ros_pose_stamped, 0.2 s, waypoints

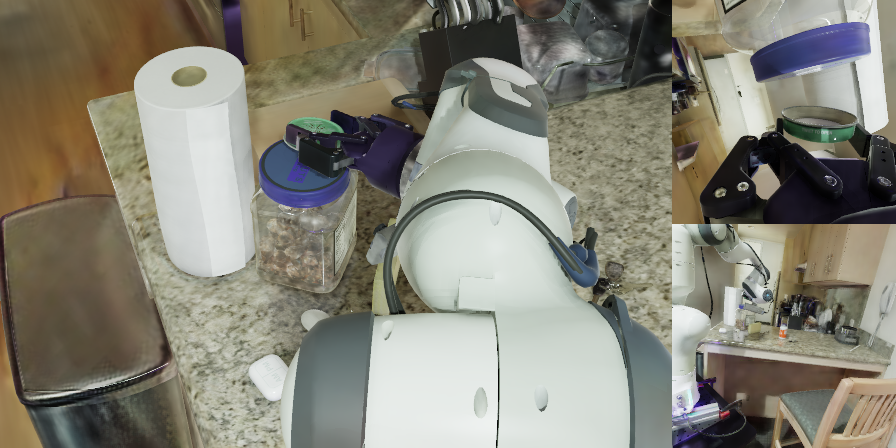R 572 345 235, 35 92 -16, -89 38 25, 70. Camera -206 -4 907, 66 27 -70, 38 -93 0
pose: {position: {x: 0.5718, y: 0.3447, z: 0.2346}, orientation: {x: -0.347, y: 0.677, z: 0.434, w: 0.482}}
gripper: {position: 0.0699}

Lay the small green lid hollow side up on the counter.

pose: {position: {x: 0.5305, y: 0.3575, z: 0.2437}, orientation: {x: -0.181, y: 0.764, z: 0.513, w: 0.345}}
gripper: {position: 0.0300}
